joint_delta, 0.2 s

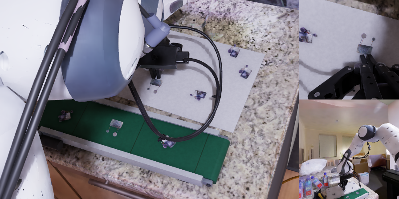R joints -6 34 4 -116 -4 149 5, 590 -22 18, -2 0 -100, 7 100 0, 8. Camera 9 -204 863, 51 19 -84, 10 -98 -16

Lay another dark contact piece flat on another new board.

R495484501489503507500492
